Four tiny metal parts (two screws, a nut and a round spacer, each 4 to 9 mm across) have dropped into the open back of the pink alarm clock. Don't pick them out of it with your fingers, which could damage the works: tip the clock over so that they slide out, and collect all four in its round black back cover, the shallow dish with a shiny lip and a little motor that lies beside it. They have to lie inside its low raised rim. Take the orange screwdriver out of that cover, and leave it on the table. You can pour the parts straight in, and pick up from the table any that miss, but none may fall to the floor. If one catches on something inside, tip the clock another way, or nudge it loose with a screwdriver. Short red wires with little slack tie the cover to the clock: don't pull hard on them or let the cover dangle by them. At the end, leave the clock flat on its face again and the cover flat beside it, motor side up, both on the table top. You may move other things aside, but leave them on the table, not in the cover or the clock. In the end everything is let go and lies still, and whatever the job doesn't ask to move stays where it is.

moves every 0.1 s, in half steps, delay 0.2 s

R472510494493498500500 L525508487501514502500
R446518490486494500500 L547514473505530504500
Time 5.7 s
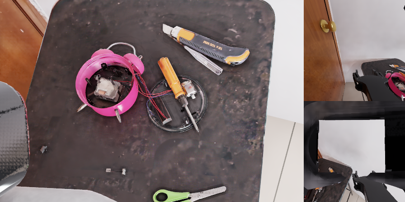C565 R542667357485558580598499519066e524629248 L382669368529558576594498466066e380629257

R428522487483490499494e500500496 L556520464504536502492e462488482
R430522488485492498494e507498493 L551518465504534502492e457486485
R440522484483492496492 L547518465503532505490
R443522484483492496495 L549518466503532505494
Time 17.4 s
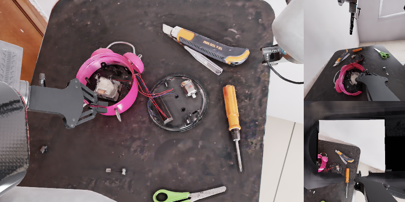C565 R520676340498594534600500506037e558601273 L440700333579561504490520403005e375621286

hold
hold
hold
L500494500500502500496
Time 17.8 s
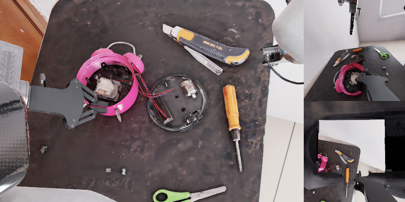C565 R520676340498594534600500506037e558601273 L440700333579561504490520402005e375620286

L501488502500504500496
L509486506511518502496
L515490512521530503496
L515492512528526503496
L513490513531520504496
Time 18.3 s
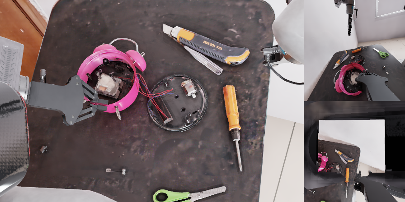C565 R520676340498594534600500506037e558601273 L441698334578562499478527406005e375620288

L510498505533518503496
L510502505533518503496
L513502506533516500496
L514502507533516500496
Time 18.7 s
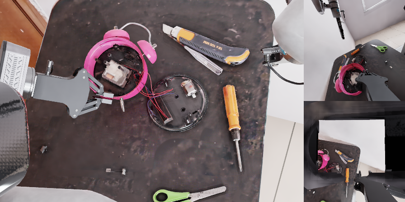C565 R520676340498594534600500506037e558601273 L444696337577563503465547419005e376620288

L513504506533514500496
L516502506534516502496
L515502505533516503496
L517500508534514502496
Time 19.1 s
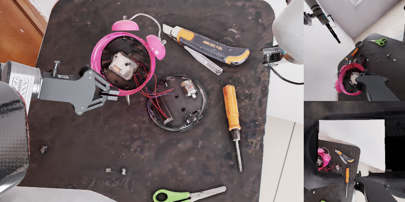C565 R520676339498594534600500506037e558601273 L446697339578562510456565439005e376622284

L517500508534514505496
L519500507532514506496
L520498509533514507496
L517498508534514509496e491504482
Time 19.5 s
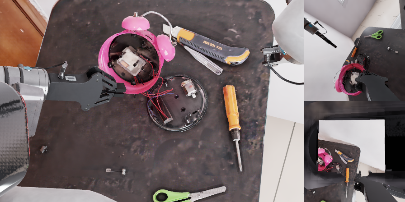C565 R520676339498594534600500506037e558601273 L450696341578561517448577463005e377624280

L520498509534514509496e489502483
L516496514534512512496
L516496514534512512496
L520496509535512511496
